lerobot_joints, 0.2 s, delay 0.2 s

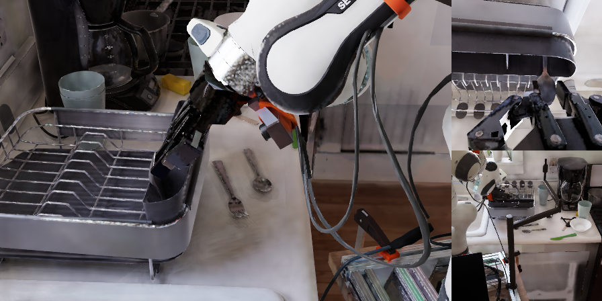R joints 0 -31 -47 -168 0 176 -36, 268 366 187, 10 58 -81, -98 20 2, 29. Camera -437 420 669, 82 -17 -55, -20 -98 0
{"j1.pos": -0.2, "j2.pos": -31.1, "j3.pos": -46.5, "j4.pos": -168.0, "j5.pos": 0.5, "j6.pos": 175.6, "j7.pos": -35.8, "grip.pos": 33}

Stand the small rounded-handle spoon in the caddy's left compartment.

{"j1.pos": 1.9, "j2.pos": -30.7, "j3.pos": -49.7, "j4.pos": -169.0, "j5.pos": 0.1, "j6.pos": 178.7, "j7.pos": -38.3, "grip.pos": 0}
